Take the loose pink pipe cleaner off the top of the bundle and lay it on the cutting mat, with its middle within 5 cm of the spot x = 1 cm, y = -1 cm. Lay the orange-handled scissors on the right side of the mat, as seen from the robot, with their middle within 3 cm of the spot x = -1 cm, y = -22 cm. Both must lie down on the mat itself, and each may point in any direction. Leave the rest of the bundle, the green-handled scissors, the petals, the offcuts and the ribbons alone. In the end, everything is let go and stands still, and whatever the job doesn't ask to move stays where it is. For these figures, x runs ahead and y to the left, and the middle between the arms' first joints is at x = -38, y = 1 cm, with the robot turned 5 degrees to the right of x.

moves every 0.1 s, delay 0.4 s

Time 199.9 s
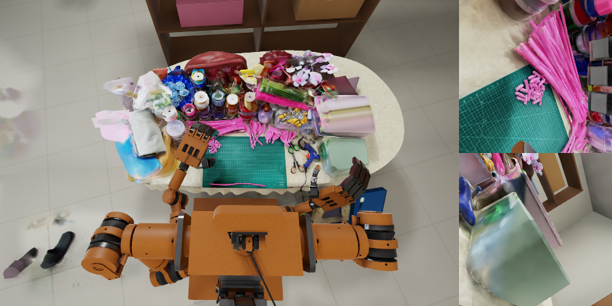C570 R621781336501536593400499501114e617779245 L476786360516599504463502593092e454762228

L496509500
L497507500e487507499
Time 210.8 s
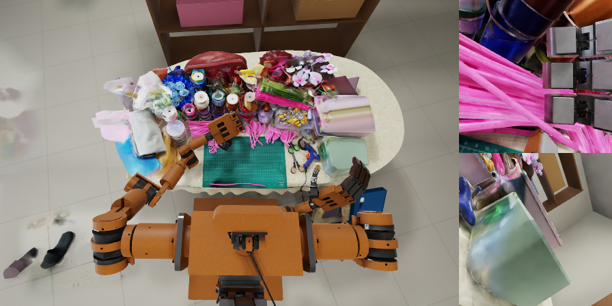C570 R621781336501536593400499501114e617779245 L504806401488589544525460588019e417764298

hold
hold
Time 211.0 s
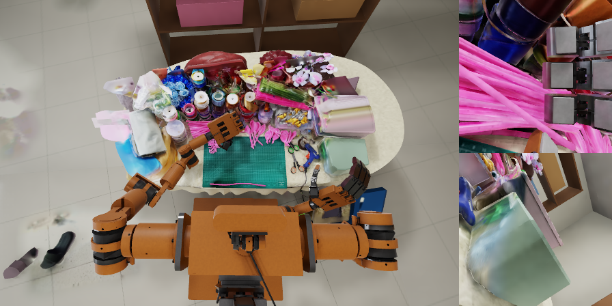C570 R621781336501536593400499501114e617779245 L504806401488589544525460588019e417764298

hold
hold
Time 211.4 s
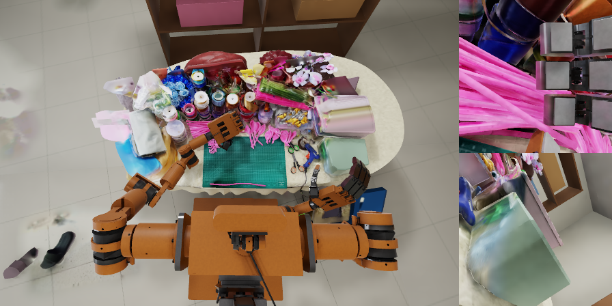C570 R621781336501536593400499501114e617779245 L504806401488589544525460588009e417764298

L502496499
L503493497
L504492494
L506490491
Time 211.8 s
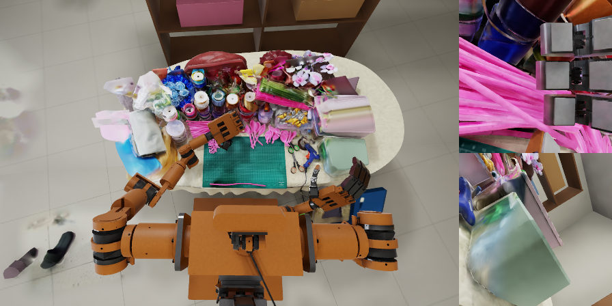C570 R621781336501536593400499501114e617779245 L504805401488589544525460588009e417764298

L508490489
L505494493
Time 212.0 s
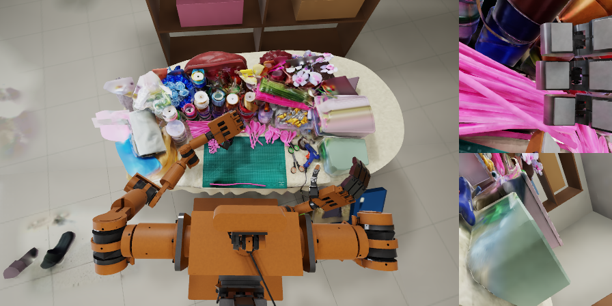C570 R621781336501536593400499501114e617779245 L505804401488589544525460588009e417765297

hold
hold
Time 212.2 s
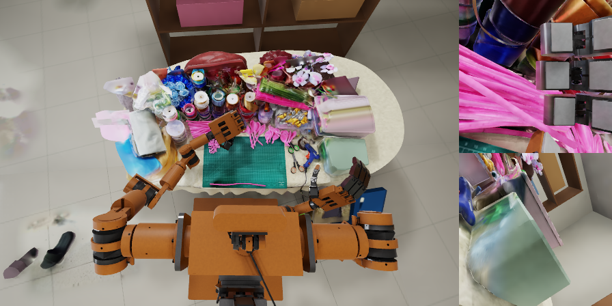C570 R621781336501536593400499501114e617779245 L506801399488589544525460588009e416766295

hold
hold
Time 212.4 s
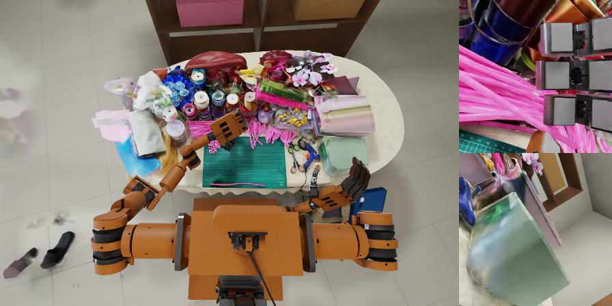C570 R621781336501536593400499501114e617779245 L508799397488589544526460588009e415766294

L509499491497498500500
L519498481494497499500
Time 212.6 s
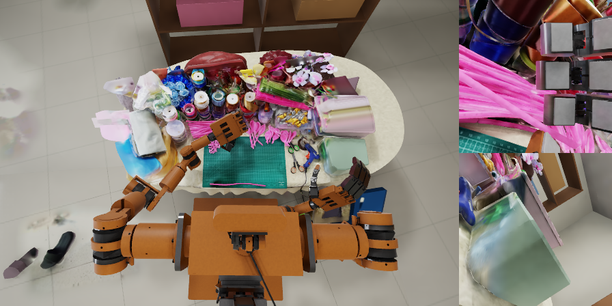C570 R621781336501536593400499501114e617779245 L508800397488589544525460588009e415767293

L525501470491495498500
L529501463490494498500
L529505459489494498500
L530506456488494498500
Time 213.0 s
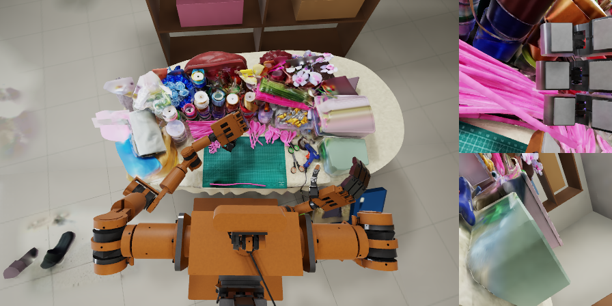C570 R621781336501536593400499501114e617779245 L510800395487590541523463590009e415768291

L527511455488494498500
L526514455489494497500e529505456
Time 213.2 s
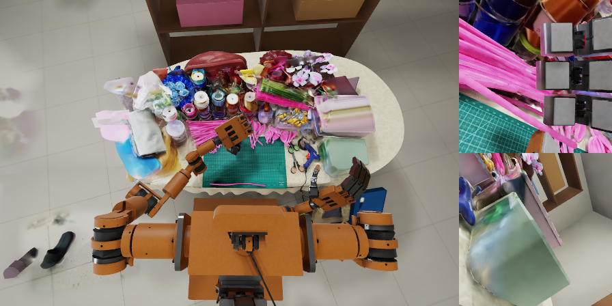C570 R621781336501536593400499501114e617779245 L516799388487593534519469593009e418770286

L521518461491495498500e529502459
L516520468492496499500
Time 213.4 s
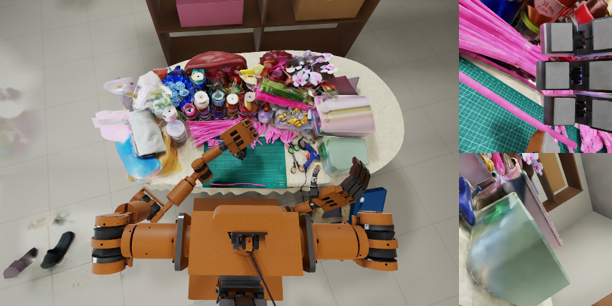C570 R621781336501536593400499501114e617779245 L524801377487596523514479597009e422773277

L510520479494497498500
L505521488497498499500
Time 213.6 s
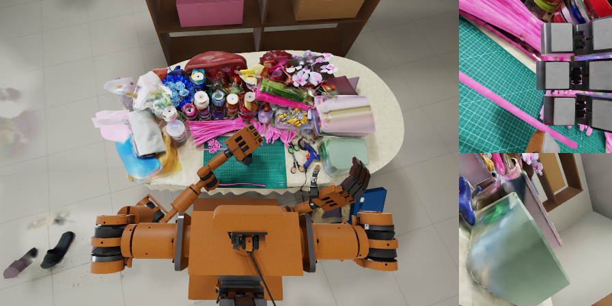C570 R621781336501536593400499501114e617779245 L530803367489598515509486599009e427774269

L503515495
L501510498
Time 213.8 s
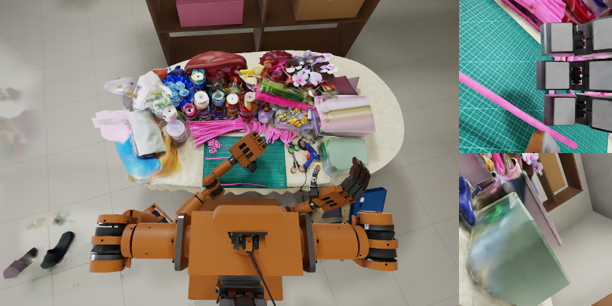C570 R621781336501536593400499501114e617779245 L532806362489599510507490599009e432774263

L500504500
hold
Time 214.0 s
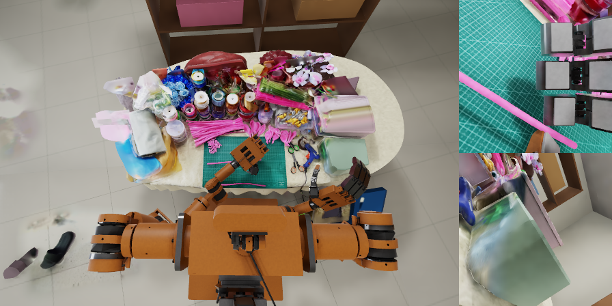C570 R621781336501536593400499501114e617779245 L534812358489599507505493600009e436773258

hold
hold
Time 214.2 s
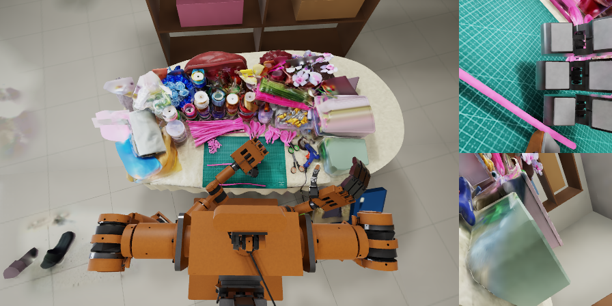C570 R621781336501536593400499501114e617779245 L534814357489599506504494600009e437773257

L500499500500500500508
L500499500500500500508
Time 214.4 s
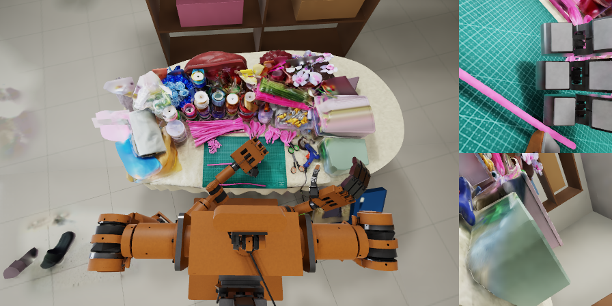C570 R621781336501536593400499501114e617779245 L534814357489599507504494600009e437773257

L500499500500500500507
L501498500500500500508
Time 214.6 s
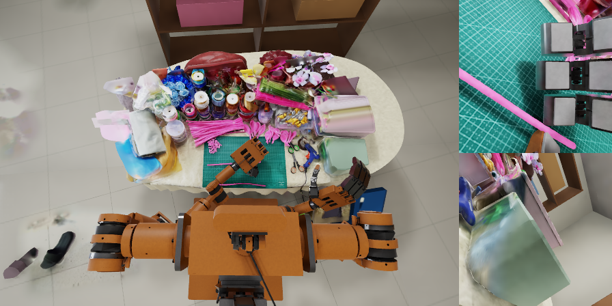C570 R621781336501536593400499501114e617779245 L534814357489599507504494600009e437773257

L500494500500500500508
L500492500500500500509
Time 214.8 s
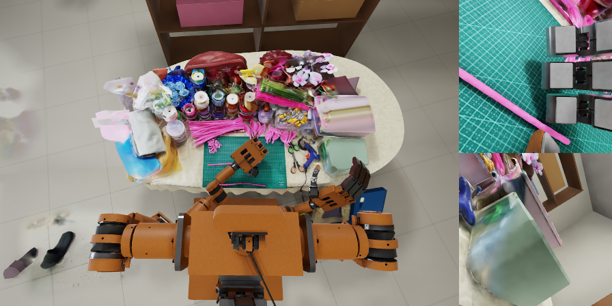C570 R621781336501536593400499501114e617779245 L534814357489599507504494600016e437773257

L498485500500500500505
L496479499500500500506e483504507
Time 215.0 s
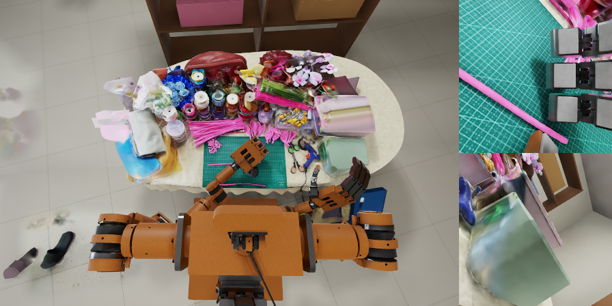C570 R621781336501536593400499501114e617779245 L534814358489599506504494600023e437773257

L489473499501500500506
L482471497500500500507
